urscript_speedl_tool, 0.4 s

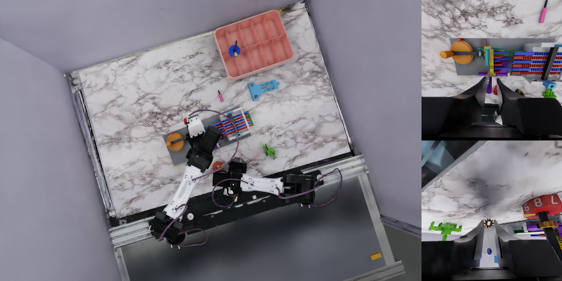R 120 1442 -20, 6 97 25, -98 1 20, 22. L -45 1318 65, -19 87 46, 92 -1 38, 22. Camera 1462, 0 100 5, 100 0 0

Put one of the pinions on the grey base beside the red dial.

speedl(in_tool([0.000, 0.001, 0.000, 0.00, 0.00, 0.00]), a=5) # right
rq_move(255) # right
speedl(in_tool([0.000, 0.000, 0.000, 0.00, 0.00, 0.00]), a=5) # left
rq_move(192) # left
